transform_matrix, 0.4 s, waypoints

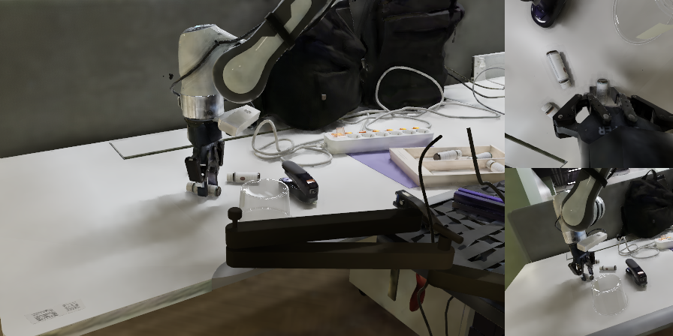R 520 457 18, -2 -1 -100, -60 80 0, 46. Camera -370 870 471, 79 -47 -38, -51 -86 0
matrix: -0.796 -0.605 -0.024 0.520 -0.605 0.796 -0.015 0.457 0.028 0.003 -1.000 0.018; gripper: 0.046

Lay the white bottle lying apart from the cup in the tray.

matrix: -0.792 -0.611 -0.003 0.524 -0.611 0.792 -0.005 0.459 0.006 -0.002 -1.000 0.010
